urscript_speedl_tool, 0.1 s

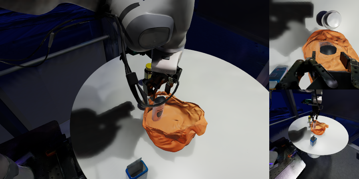R 88 466 422, 0 100 0, 85 0 53, 62. Camera 617, 0 72 69, 100 0 0

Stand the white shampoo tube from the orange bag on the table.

speedl(in_tool([0.007, 0.014, 0.098, 0.00, -0.01, 0.13]), a=5)
rq_move(74)
